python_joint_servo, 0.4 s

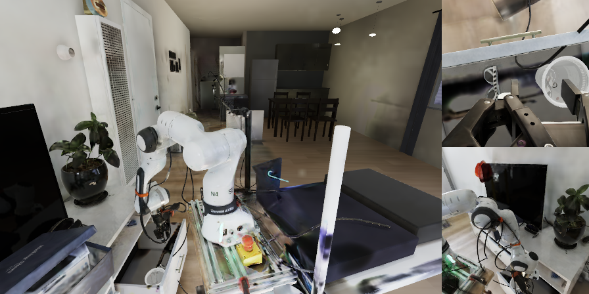R joints -57 78 -4 -95 5 156 -35, 208 -401 329, -19 26 -95, 47 87 14, 51. Camera 170 668 1247, -25 -91 -33, -96 26 0
arm.servo_j([-0.988, 1.360, -0.063, -1.652, 0.089, 2.728, -0.610])
arm.gripper.move(0.051)

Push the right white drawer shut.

arm.servo_j([-0.936, 1.328, -0.106, -1.769, 0.097, 2.695, -0.543])
arm.gripper.move(0.052)
